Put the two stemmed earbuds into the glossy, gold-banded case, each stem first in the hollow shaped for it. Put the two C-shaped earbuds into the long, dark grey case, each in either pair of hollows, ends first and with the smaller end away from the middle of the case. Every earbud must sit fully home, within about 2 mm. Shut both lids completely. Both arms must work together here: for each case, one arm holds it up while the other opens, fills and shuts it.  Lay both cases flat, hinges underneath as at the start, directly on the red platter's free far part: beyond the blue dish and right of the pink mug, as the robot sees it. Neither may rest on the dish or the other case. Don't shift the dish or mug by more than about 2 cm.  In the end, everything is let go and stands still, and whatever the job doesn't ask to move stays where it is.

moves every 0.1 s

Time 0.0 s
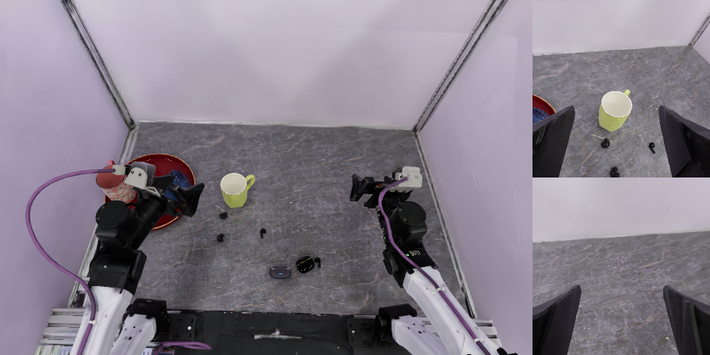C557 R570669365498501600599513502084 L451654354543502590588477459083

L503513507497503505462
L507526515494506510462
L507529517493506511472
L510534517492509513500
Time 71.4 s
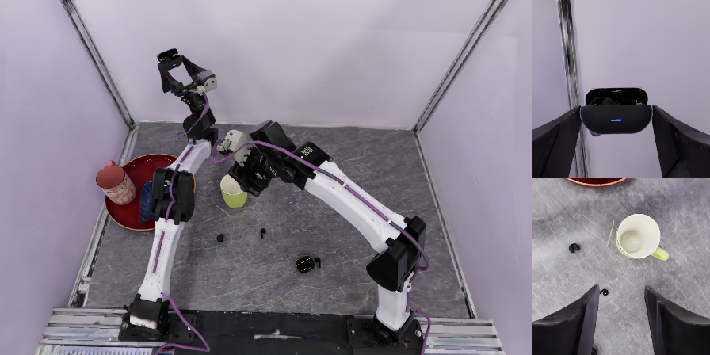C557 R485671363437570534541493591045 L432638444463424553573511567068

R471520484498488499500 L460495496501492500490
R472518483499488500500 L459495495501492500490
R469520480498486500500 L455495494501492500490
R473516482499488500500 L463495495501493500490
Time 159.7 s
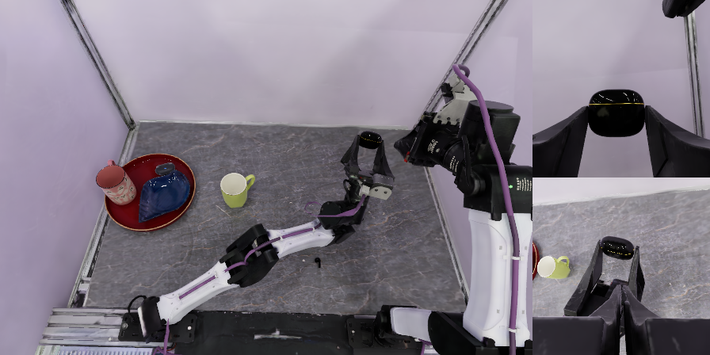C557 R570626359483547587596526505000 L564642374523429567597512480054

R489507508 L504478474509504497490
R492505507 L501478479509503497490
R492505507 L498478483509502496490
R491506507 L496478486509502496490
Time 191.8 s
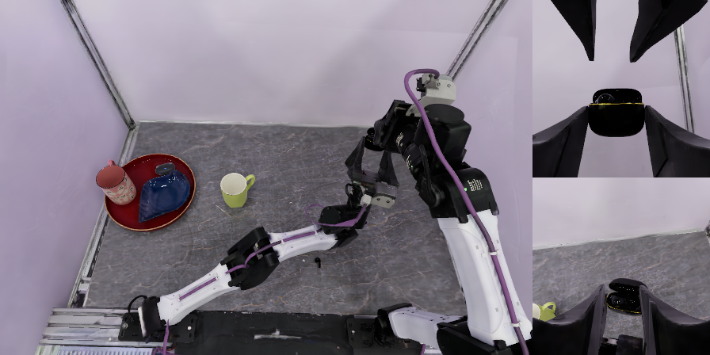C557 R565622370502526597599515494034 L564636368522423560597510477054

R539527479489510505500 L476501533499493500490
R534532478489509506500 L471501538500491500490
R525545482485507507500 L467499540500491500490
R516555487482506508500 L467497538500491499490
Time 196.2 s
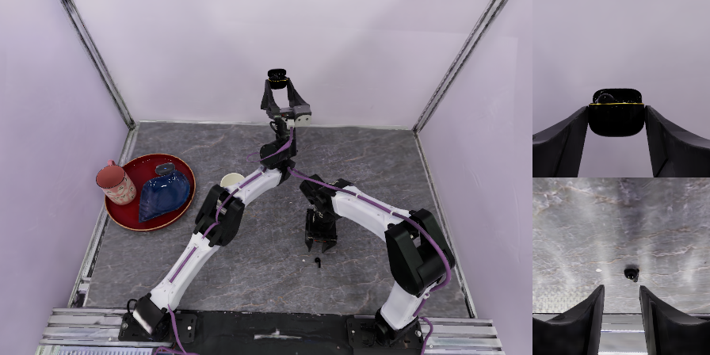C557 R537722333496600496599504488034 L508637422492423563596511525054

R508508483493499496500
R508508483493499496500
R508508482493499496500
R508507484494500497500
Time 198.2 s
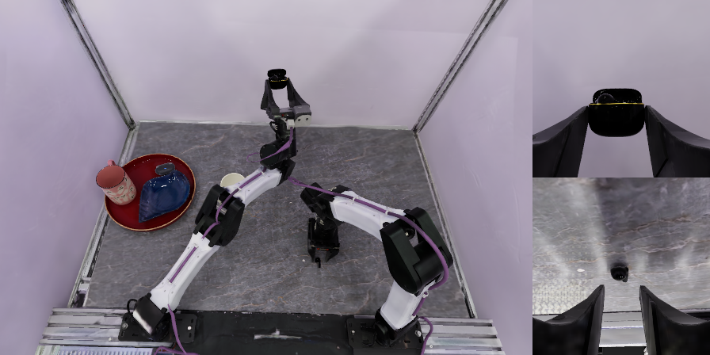C557 R540727327499599488599500488034 L508637422492423563596510525054

R499512508503502501500
R499511508503502501500
R499511508503502501500
R499508508502502501500
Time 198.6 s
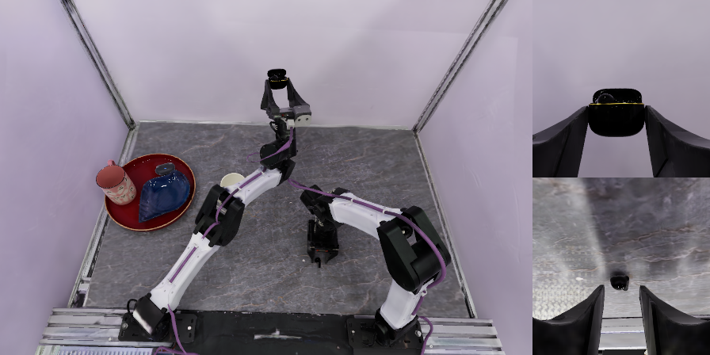C557 R540729327499599489599500488034 L508637422492423563596510525054

R499506508502502501500
R499504508502502501500
R499503508503502501500
R499502508503502501494
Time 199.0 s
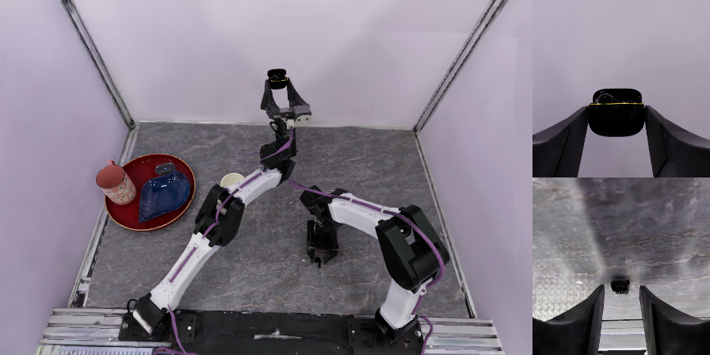C557 R540730327499599489599500488034 L508637422492423563596510525054

R499502508502502501494
R500502506502502500488
R500501505501502500488
R499500503501501500488
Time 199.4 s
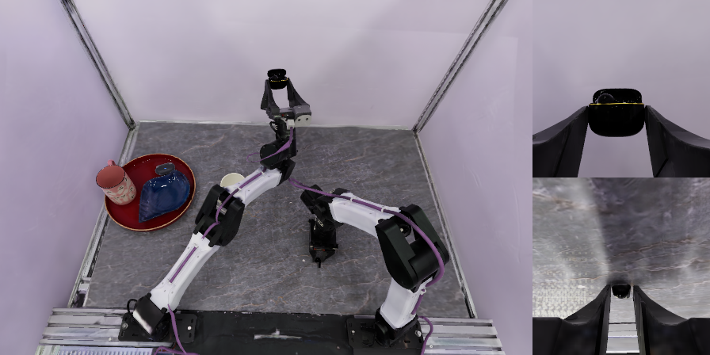C557 R540731329498599490599501487021 L508637422492423563596510525054

R500500502501501500488
R500500502501500500490
R500500502501500500490
R500500501500500500494
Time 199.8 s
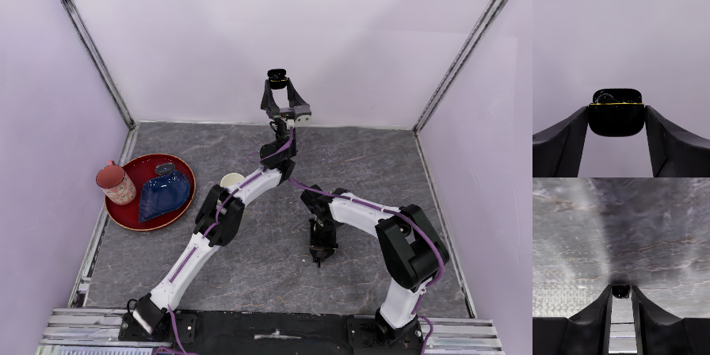C557 R540731329498599490599501487018 L508637422492423563596510525054

R500500501500500500494
R500500501500500500494
R500500501501500500504
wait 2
R500485500
R500470501
R500466502
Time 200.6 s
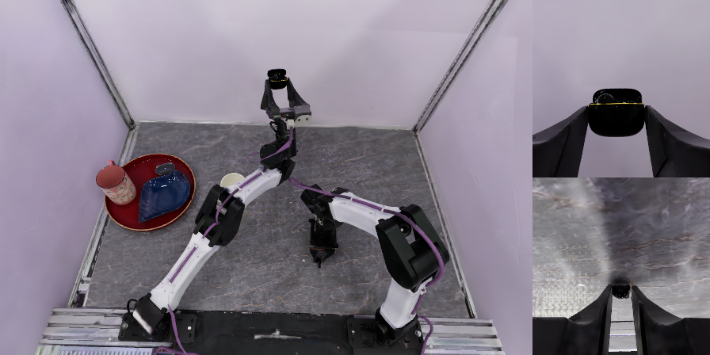C557 R540729329498599489599500486018 L508637422492423563596510525054

R500454508504500501500
R502448511507501502500
R503452510507501501500
R506453515511502501500
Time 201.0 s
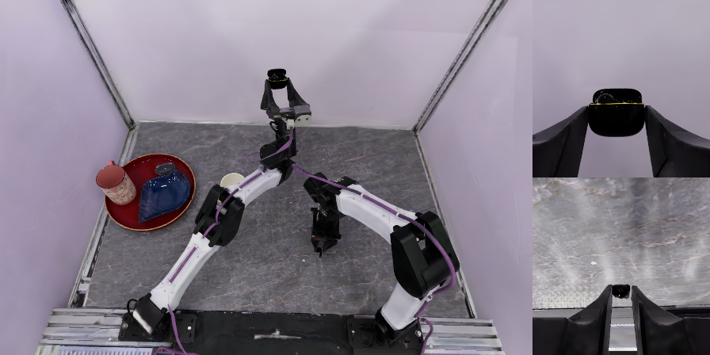C557 R540718333496600496599503485018 L508637422492423563596510525054

R508455518513502501500
R509457521515503502500
R510453525518503502500
R511451527519503502500
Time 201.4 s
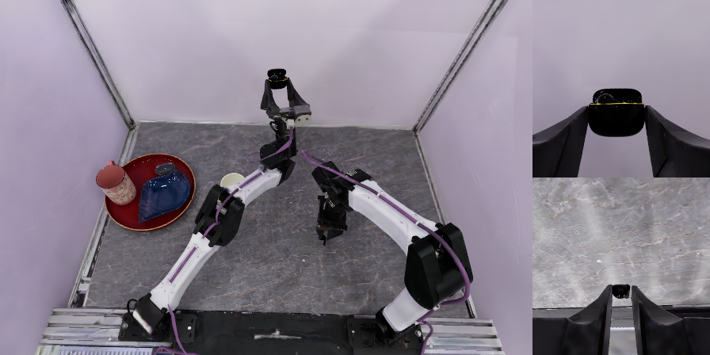C557 R542708339495599509598507481018 L508637422492423563596510525054

R510453525519503502500
R512452524519503502500
R513451522520503502500
R513451522520503501500
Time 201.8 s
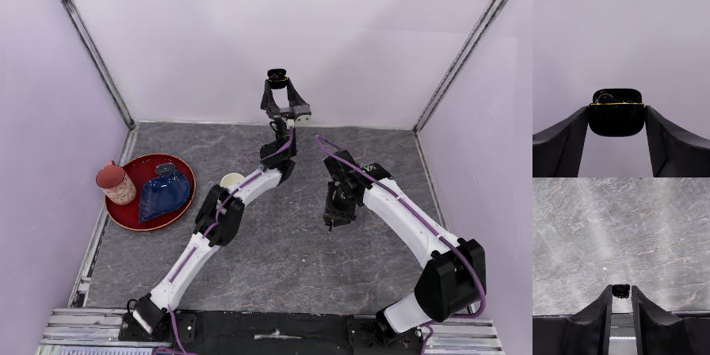C557 R546697346495597525597511477018 L508637422492423563596510525054

R515448521521503501500 L506500497500501500490
R516447520521504501500 L511500494500502500490
R516448518521504500500 L515500492500503500490
R517445517522504500500 L524500486500505500490
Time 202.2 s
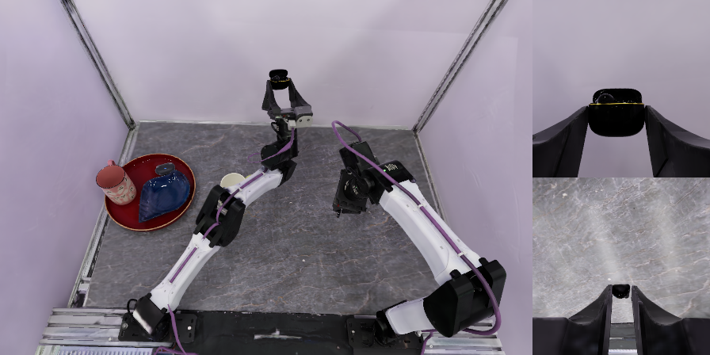C557 R551685351496591541595516473018 L510637421493423563597510524054

R518444515522504500500 L531500482500506500490
R519443514522504500500 L534500480500507500490
R520442513522505499500 L536500477500507500490
R520441511522505499500 L535500477500507500490
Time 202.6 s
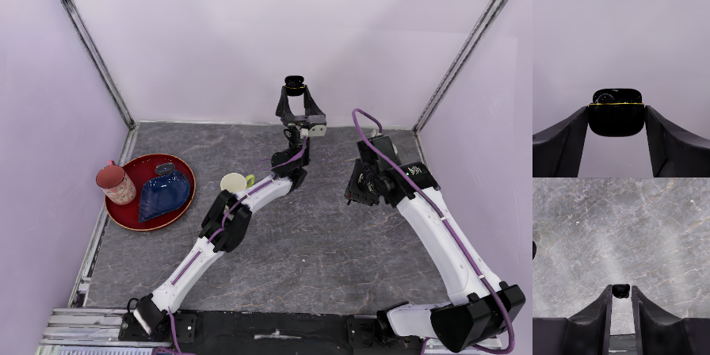C557 R556673354499583555593521470018 L521636414498423564598510516054

R520441510522505499500 L534500477500507500490
R521440507522505499500 L533500476500507500490
R522439505523505498500 L533501476500507500490
R521438504523506498500 L532501475500507500490
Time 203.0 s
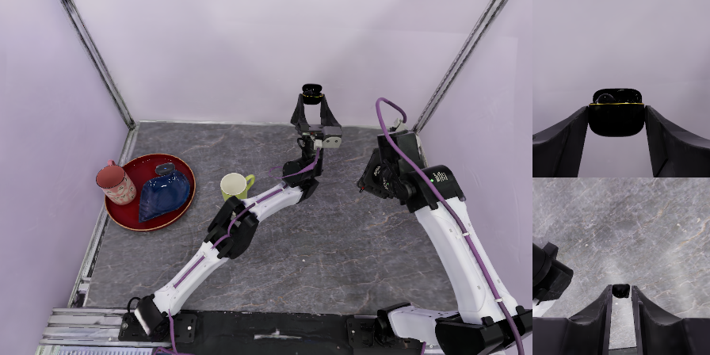C557 R562660355504574568591525467018 L531636406503423564599510508054

R522438503523506497500 L532501474500507500490
R522437503523507498500 L532501473500507500490
R523437502523507497500 L531501473500507500490
R522435501523507497500 L531501472500507500490
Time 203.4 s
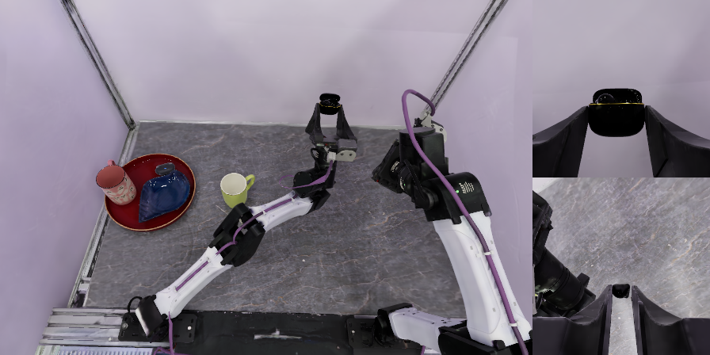C557 R569647355511562578589528465018 L541636397508423563599510500054

R521434501524507497500 L530501472500507501490
R521433501524508497500 L529501471500507501490
R519433506523508496500 L529501470500507501490
R516432511522509495500 L529502469500508501490
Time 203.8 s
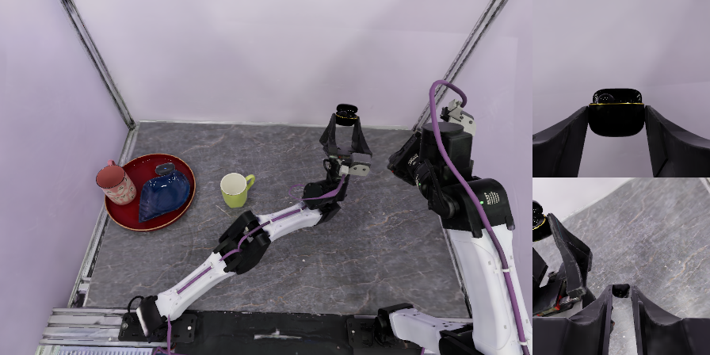C557 R574632355519548586587532463018 L551636387513423562599510491054

R514434516521509495500 L528502469500508501490
R505451526516508494500 L528501467500508500490
R496467530512505494500 L526500467500507500490
R491476530510504494500 L524500470500507500490
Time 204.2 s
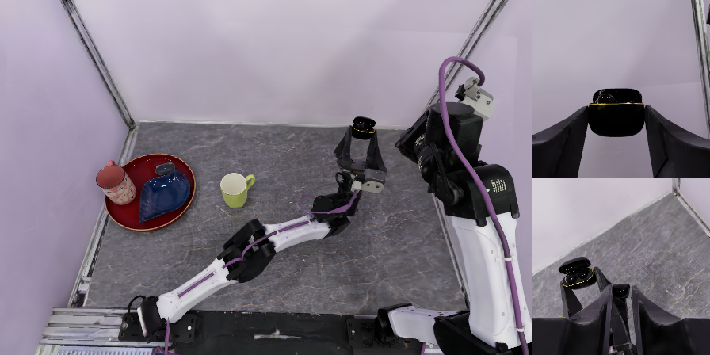C557 R576623363528538588585532459018 L559637376519423561598511483054

R492479520509502496500 L515500481500504500490
R493483511509501498500 L511500485500503500490
R493485504510500499500 L509500488500503500490
R491489503509500499500 L508500489
